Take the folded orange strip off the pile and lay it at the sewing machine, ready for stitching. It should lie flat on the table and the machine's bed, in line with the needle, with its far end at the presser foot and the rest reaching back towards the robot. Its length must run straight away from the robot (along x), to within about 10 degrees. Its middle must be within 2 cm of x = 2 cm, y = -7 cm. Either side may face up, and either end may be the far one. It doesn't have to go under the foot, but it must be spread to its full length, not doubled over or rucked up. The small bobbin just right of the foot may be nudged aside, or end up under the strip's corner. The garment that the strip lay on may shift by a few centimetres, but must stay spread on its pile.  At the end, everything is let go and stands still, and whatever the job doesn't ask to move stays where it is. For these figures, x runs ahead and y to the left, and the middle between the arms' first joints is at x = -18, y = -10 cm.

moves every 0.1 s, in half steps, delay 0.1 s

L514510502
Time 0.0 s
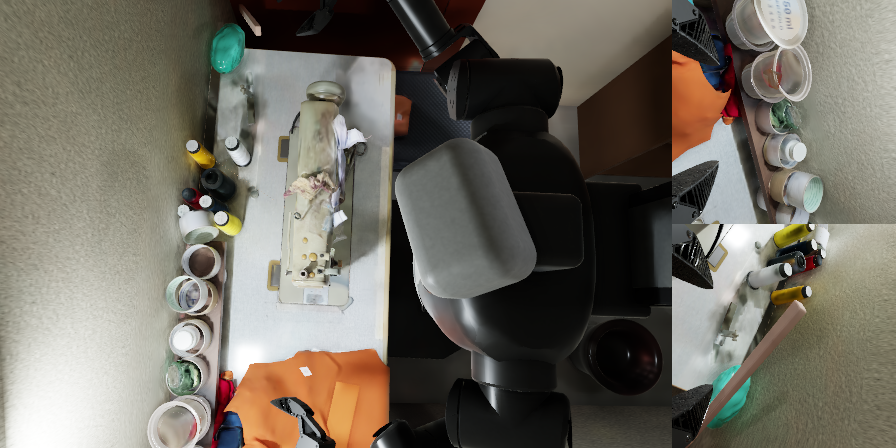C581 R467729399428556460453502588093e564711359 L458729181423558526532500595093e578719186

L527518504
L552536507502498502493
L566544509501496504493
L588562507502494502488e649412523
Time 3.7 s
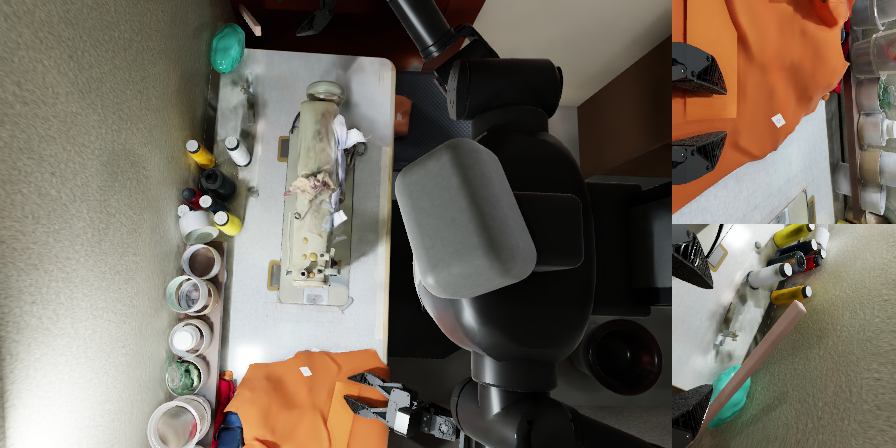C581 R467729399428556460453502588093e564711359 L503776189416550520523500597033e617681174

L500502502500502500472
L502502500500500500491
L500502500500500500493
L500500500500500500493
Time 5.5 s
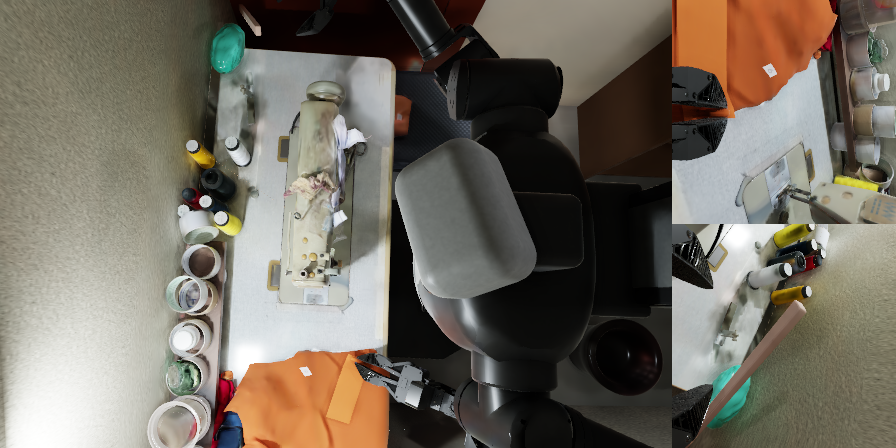C581 R467729399428556460453502588093e564711359 L510771206419550529534500594008e619675173

L501496510
hold
hold
hold
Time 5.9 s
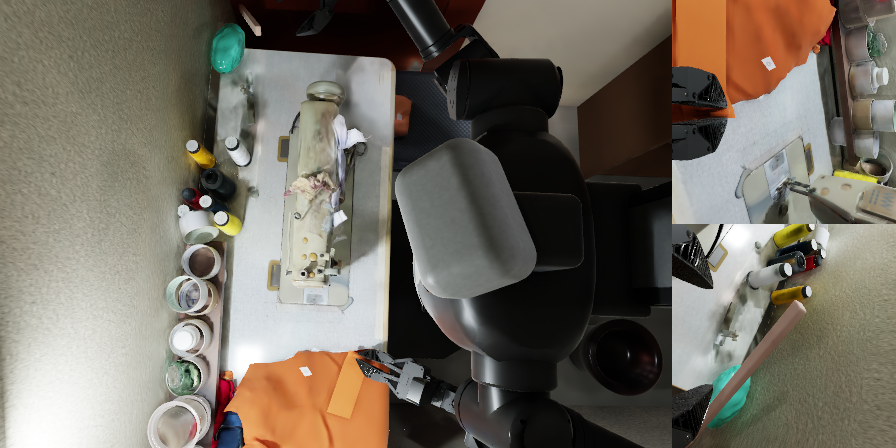C581 R467729399428556460453502588093e564711359 L510770208419550530535500594008e619675172

hold
L499500510500504502493e500504502
L499498536503516504493e496512503
L498496569505530503493e492522503
L501494593505542505493e489530506
L510496610505552507493e485540508
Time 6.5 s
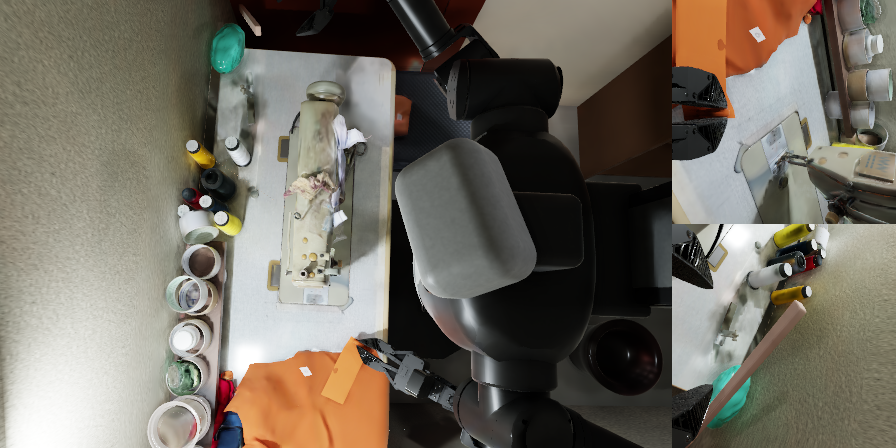C581 R467729399428556460453502588093e564711359 L511770218424548544550499587008e618677172

L521500614503558506493e481544509
L534506608501562504493e479546509
L544510597498562502493e477546509
L550516576496558501493e475544508
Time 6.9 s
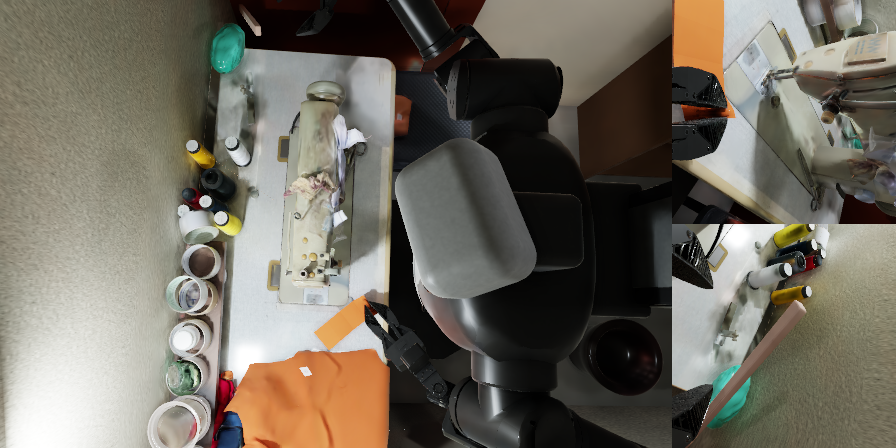C581 R467729399428556460453502588093e564711359 L520770244453545576585500552008e614686174

L551520557494552499493e477540507
L544520538493544497493e479534507
L534516523493532497493e483526507
L518512512496518499493e488516504
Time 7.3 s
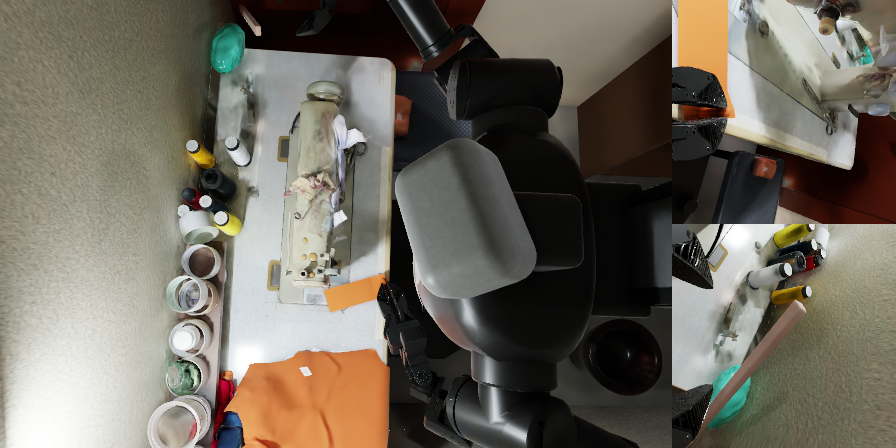C581 R467729399428556460453502588093e564711359 L529774252479549585597500524008e610692175

L505506505500508500493e494508503
hold
hold
hold
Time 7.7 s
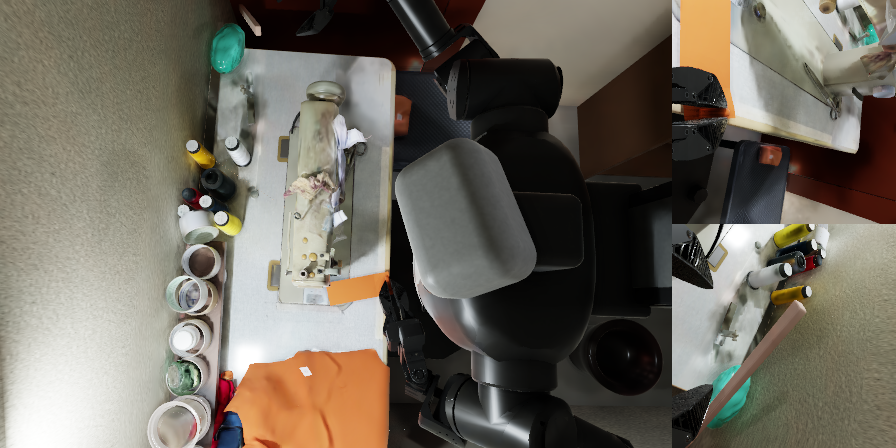C581 R467729399428556460453502588093e564711359 L531775253484550585598500518008e608694175

hold
L499504504500510500493
L497510510500522500493
L494512513500528500493
L494514511498528500493
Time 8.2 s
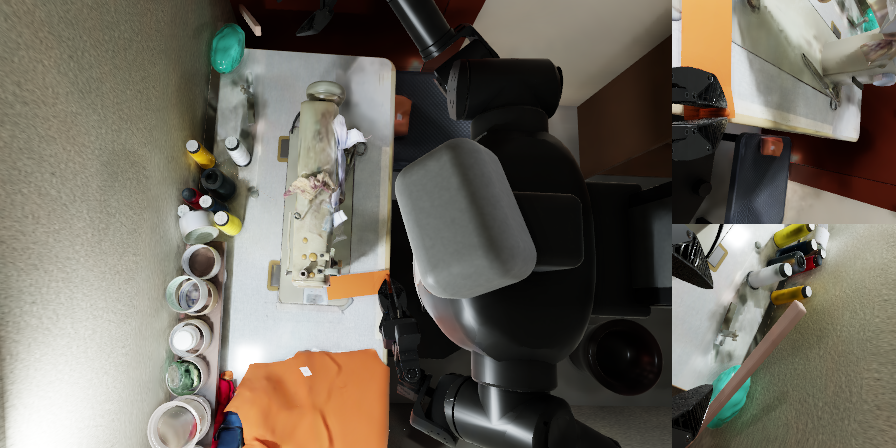C581 R467729399428556460453502588093e564711359 L531776255493549587600500508008e605697174

L487510508498520502493
L481508505500512502493
L484506502
L490504501
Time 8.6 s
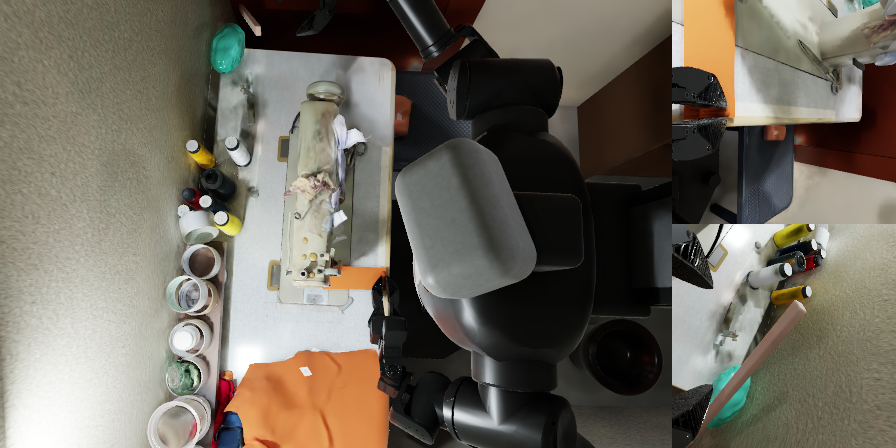C581 R467729399428556460453502588093e564711359 L528778256503550587600501496008e597703171

L498500500
hold
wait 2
L500502500500500498515
L500500500500500498515
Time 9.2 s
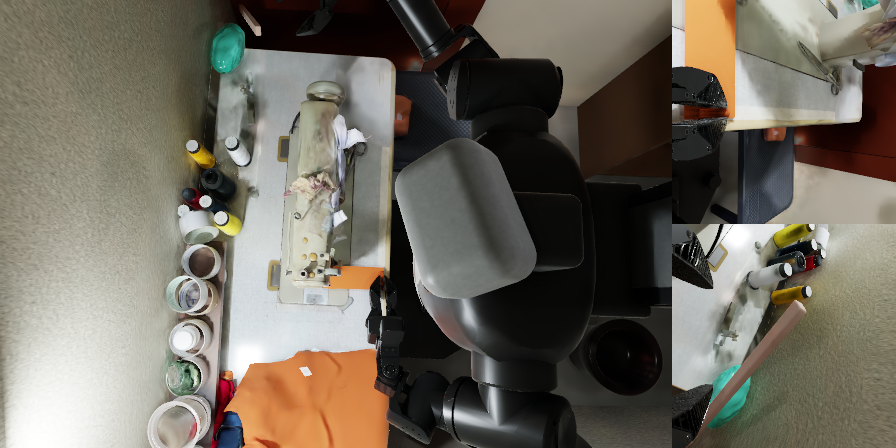C581 R467729399428556460453502588093e564711359 L528778256503550587600501496008e596704171

L500500500500500500513
L500500500500500500506
hold
hold
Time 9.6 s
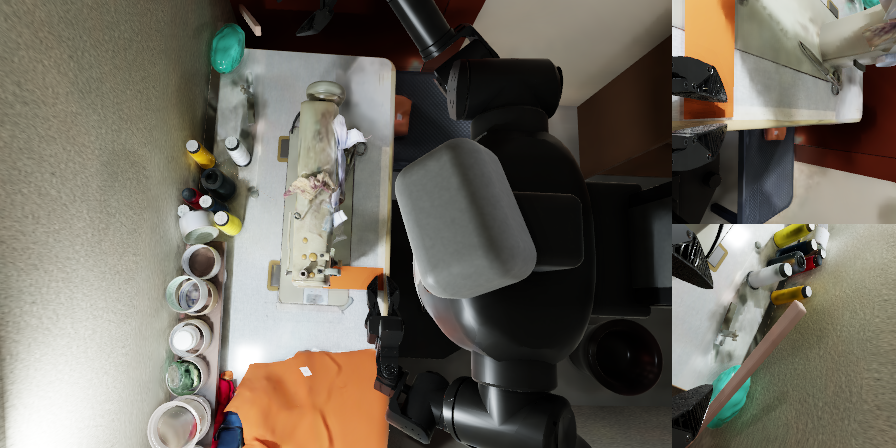C581 R467729399428556460453502588093e564711359 L527778256504550587600500496021e596704171

hold
hold
L500488498500500500511
L499476494500500500511
L493450483500500500516
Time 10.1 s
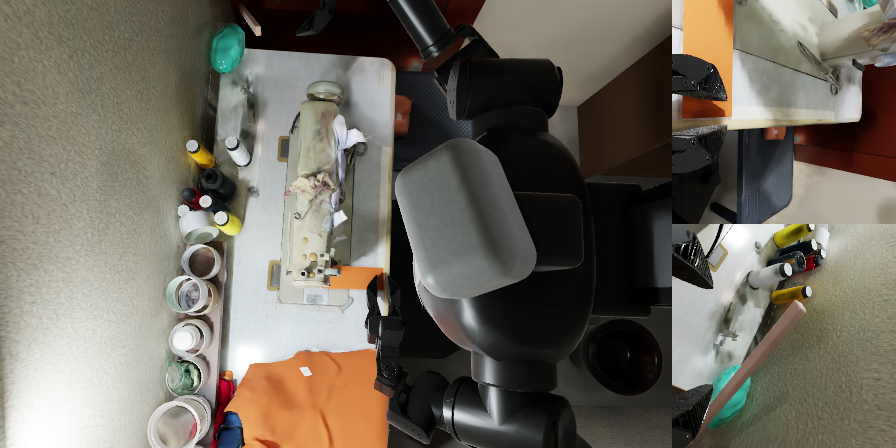C581 R467729399428556460453502588093e564711359 L528776256504549587600500496026e596703171

L490434471498500500511
L485430464498500502508
L484436462
L488460471
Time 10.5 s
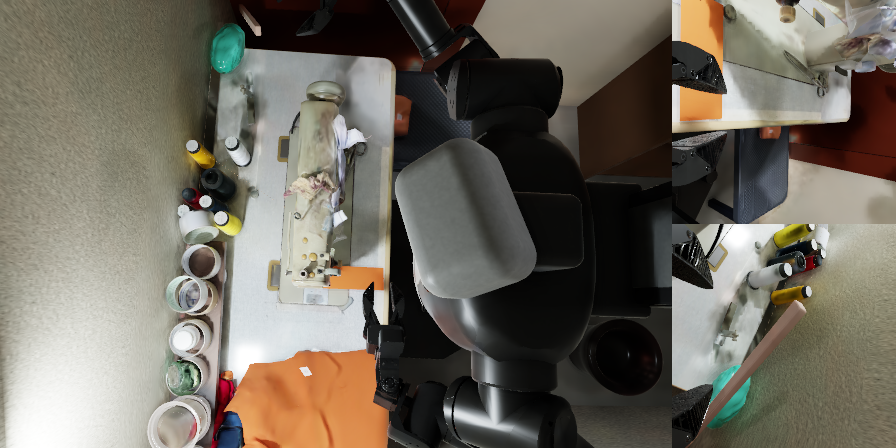C581 R467729399428556460453502588093e564711359 L526764251504549587600499495039e599699168

L491478481
L497492490
L497496494
hold
